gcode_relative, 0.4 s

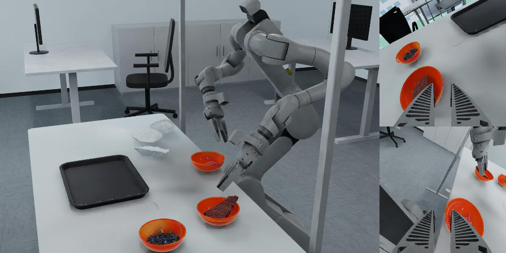R 138 53 116, -12 72 -69, 81 47 35, 40. L 222 466 93, 67 26 -69, 0 -94 -35, 40. Base. Camera 539 1900 864, -13 -93 -34, -99 14 0

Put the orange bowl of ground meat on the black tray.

T1 G91 G1 X0.0 Y0.0 Z0.0 A0.0 B0.0 C0.0 S40.3
T2 G91 G1 X27.5 Y14.7 Z-43.0 A0.0 B0.0 C0.0 S40.8
